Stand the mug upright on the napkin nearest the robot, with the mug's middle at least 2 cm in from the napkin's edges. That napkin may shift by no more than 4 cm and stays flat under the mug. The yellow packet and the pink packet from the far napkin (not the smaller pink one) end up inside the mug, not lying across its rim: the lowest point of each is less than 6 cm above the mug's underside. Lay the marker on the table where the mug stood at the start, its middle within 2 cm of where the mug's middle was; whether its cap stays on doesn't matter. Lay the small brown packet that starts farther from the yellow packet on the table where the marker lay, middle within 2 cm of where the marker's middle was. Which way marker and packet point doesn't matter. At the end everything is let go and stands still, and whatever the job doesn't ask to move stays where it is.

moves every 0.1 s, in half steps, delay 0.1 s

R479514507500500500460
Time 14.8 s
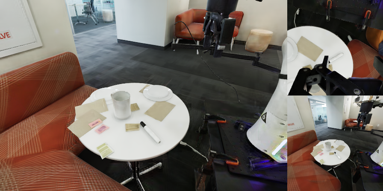C535 R554541370504600499500499400084e668468342

R457528514500500500460
R416558530500500500460
R382584543500500500462
R360602553499500496470
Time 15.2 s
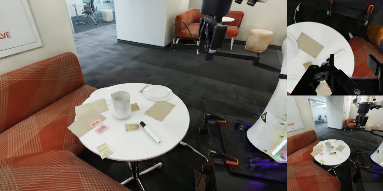C535 R546546372500600500500500400056e660463344

R348612561498500494479
R339612566499498493487
R332608566499498493500
R328608565499496496500
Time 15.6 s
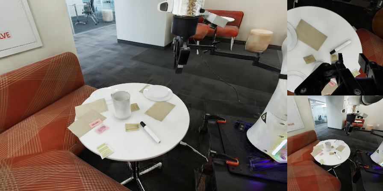C535 R526562380499600500499500400034e635454349

R324608563
R322608561
R322608561
R321608562
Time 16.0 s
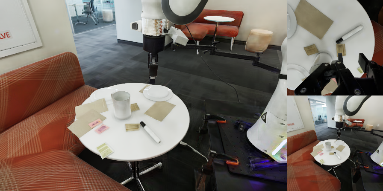C535 R504577388500600500500500400034e604454356

R321608562
R341594556500498500500
R362580549
R406552536
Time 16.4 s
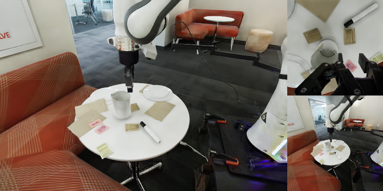C535 R484591395501600501500501400034e580462360

R438526525
R464506516
R476494512
R484490508
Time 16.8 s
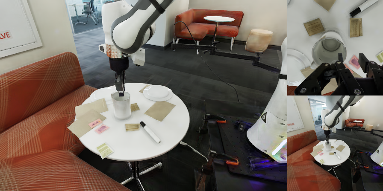C535 R478595397501600501500501400034e572467361

R488492507
R492496506
R495500504
hold
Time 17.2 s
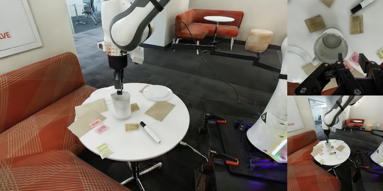C535 R476594398500600501501501400034e572467362

R502504499
hold
hold
hold
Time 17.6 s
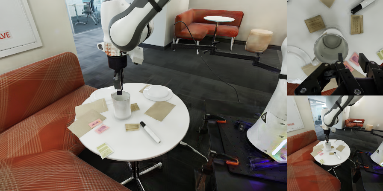C535 R476595398500600500501500400034e571468362

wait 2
R499530498
R497560497
R495586497
R490600498
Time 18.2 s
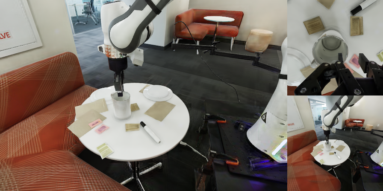C535 R477600398502600499500499400034e569470362

R489592499
R487576497
R486544499
R483520498499500506500
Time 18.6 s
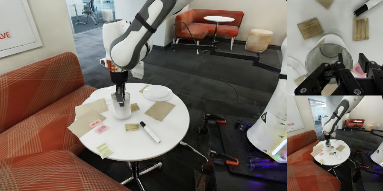C535 R478612397503600500500500400034e564474363

R483504498501500507500
R486498499501500507500
R487498497499500506500
R492500496
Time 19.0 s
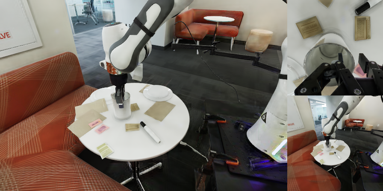C535 R476613398502600500500500400034e562476363

R495500497
hold
hold
hold
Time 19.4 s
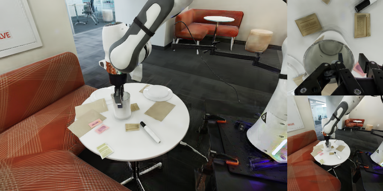C535 R475613397501600500500500400034e562476364

R504502499
R504502499
R504502499
R504502499
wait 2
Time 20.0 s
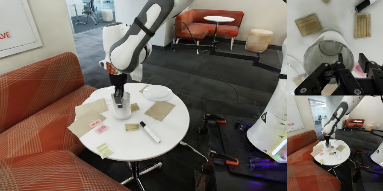C535 R475613397501600500500500400034e562476364

hold
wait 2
R500498500500500500466
R500498500500500500466
R500498500500500500469
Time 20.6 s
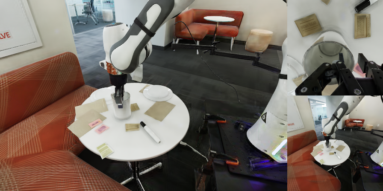C535 R476613397501600500500500400022e562476364

R500496500500500500478
R500498500500500500486
R502498499500500500493
R503480497500502500494
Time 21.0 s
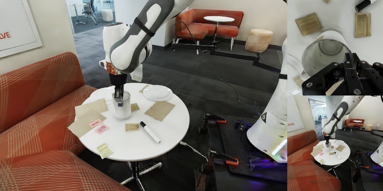C535 R475613398500600500500500400007e563475364

R503458497500502500494
R536438506500510500494
R571422514499516498494
R620428526500524497494
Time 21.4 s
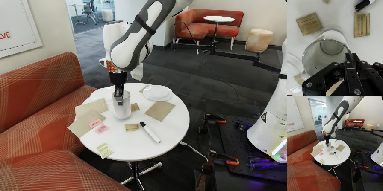C535 R477610398499600500499500400006e566473364

R656440535500526497494
R678456537502528499494
R683466536501528502494
R666476531503526503494
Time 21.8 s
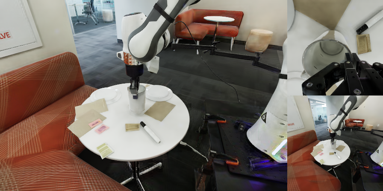C535 R499606404502600499487499401006e577464364

R649480527503524503494
R612492519504518505494
R582502515504514505494
R550510510504508505494
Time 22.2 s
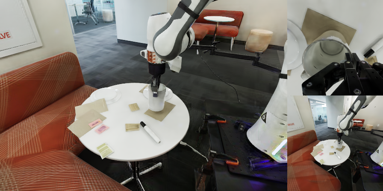C535 R520607408502600498476499403006e587459364

R529516510504504502494
R513514510
R502512512
R496512514
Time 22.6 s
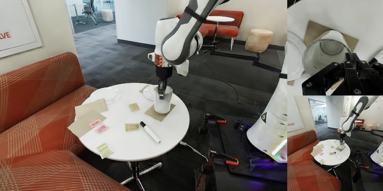C535 R525610407502600499475499403006e588459364

R494512515
R493510514
R493510514
R492506512
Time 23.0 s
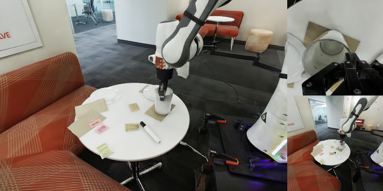C535 R525612408502600499474499403006e586460365

R492506512
R492506512
R492506512
R493506511
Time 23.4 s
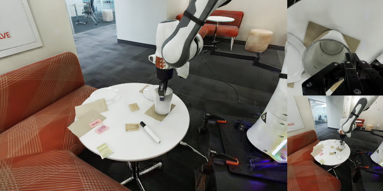C535 R525612408501600499474500403006e586460365

R495504509
R496504508
R496504508
R497504505
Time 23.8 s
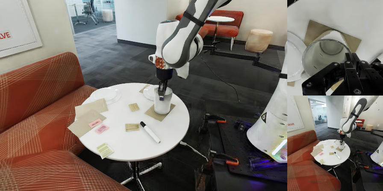C535 R525612409500600500474500403006e586460365

R497504505
R497504505
R497504505
R498504504
R498504501
hold
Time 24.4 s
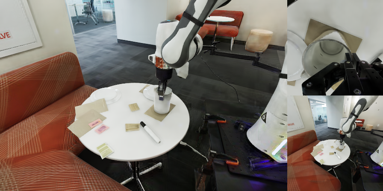C535 R524612409500600500474500403006e586460365

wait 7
R500504500500500500534
R500504500500500500534
R500504500500500500532
R500500497500500500523
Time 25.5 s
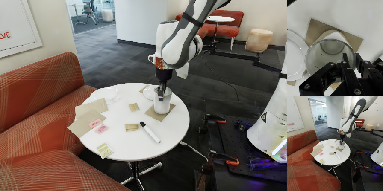C535 R524613410500600501475501403025e585460366

R499494493498500501515
R498492491498500501507
R499490493
R501492494
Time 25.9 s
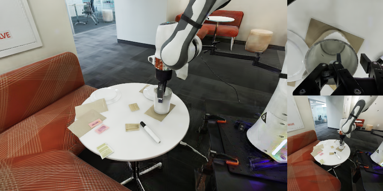C535 R524614410500600500475500403040e584461366

R502492496
R503492495
R505494496
R506496495
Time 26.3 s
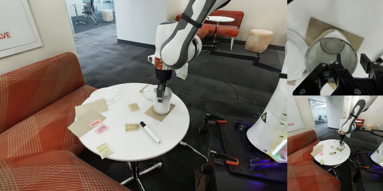C535 R523613410500600501475500403040e585461366

R508498494
R509500495
R509500495
R505500496
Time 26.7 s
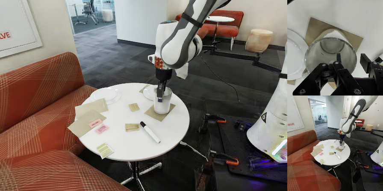C535 R524613410500600500475500403040e585460365

hold
hold
hold
R500472500500500500520
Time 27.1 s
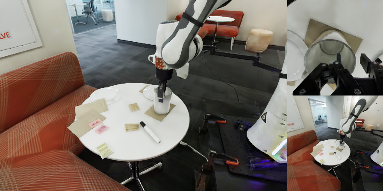C535 R524613409500600500474500403040e586460365

R500446500500500500520
R491410495496506493517
R485384491494514487509
R445420465492522481500
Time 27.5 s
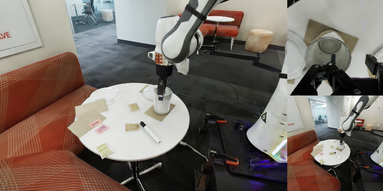C535 R524604407503600496473497404060e590458364

R405468441491528476500
R376522419490530469500
R355560407489532468500
R345584407489532465500
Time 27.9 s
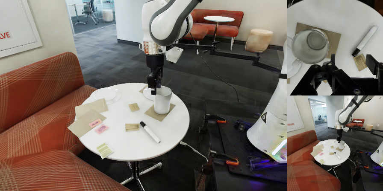C535 R512596395511599488460493408060e588459361

R342592412489532465500
R342592418488532463500
R340588419488534466500
R337586419488534466500
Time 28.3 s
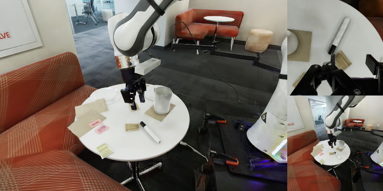C535 R492605378524594476446492416060e568471362

R338586416490532466500
R340586417490532466500
R342588415490530466500
R365582430494526471500
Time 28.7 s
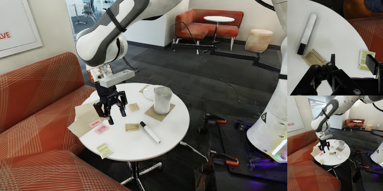C535 R473612363534587463433494426060e551491363

R378572450498522478500
R403550477503514487500
R432532494505510493500
R461526503506506495500
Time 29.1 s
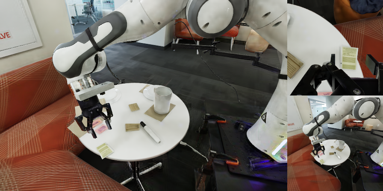C535 R461618356538582458428497430060e542509363

R478524505506506495500
R487524503506506495500
R491526502506506495500
R491524502506504498500
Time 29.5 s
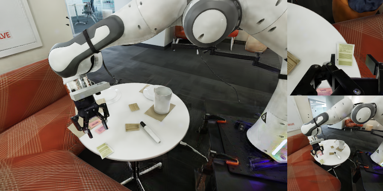C535 R459619356538582457427498432060e541514364

R491518502
R493506504
R493498504
R495494504
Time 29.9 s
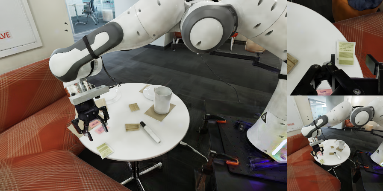C535 R458622356538582457426499433060e540517364

R500494503
R504498502
R505500503
R507500505
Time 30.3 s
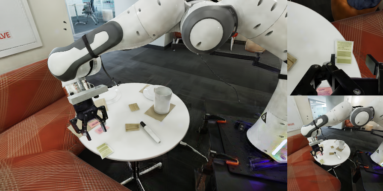C535 R457621356537583458426499433060e540517364

R507500505
R505500503
R506498501
R506498501
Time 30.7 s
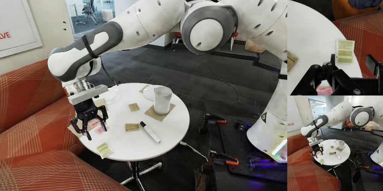C535 R457622357538583459426500432060e540517363

R504498499
R504498499
R509520495499502498500
R512540493500506500500
R512556493500506500500
R508566491500508500500
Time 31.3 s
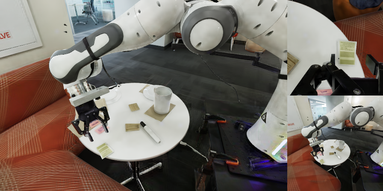C535 R460625357539583459426501433060e540518363

R501560492500506503500
R494556492498506504500
R488546492498506504500
R485538491498504504500
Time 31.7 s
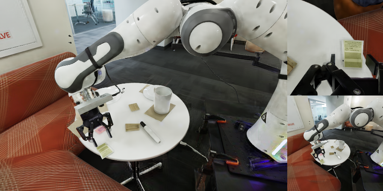C535 R462632357539583459425503434060e540519363

R484532493497504505500
R481528492497504505500
R481526492497504505500
R478524492497504505500
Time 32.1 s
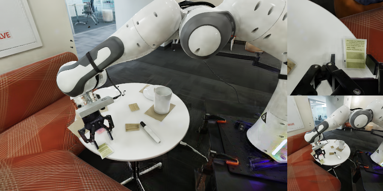C535 R463635357539582459425503434060e539521363

R478522492497504505500
R478518492497504505500
R476516493497504505500
R475514492497504505500
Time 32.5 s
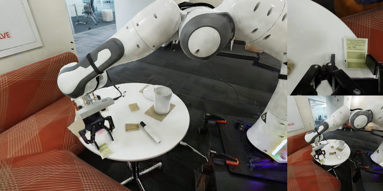C535 R463636357539582459425503434060e539521363

R475514492497504505500
R478512492497504505500
R484510493
R491506495
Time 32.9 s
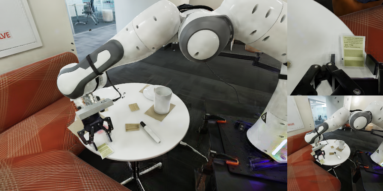C535 R461637356537583458424501435060e539523363

R495502497
hold
hold
hold
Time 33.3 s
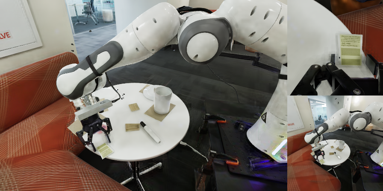C535 R460637355536583458424500435060e539524363

R503502500
R503506500
R503506500
R503506500
R503506500
R503506500
R503506500
R503506500
R503506500
R503506500
R503506500
R503506500
R503506500
R503506500
R503506500
R503502500500500500460
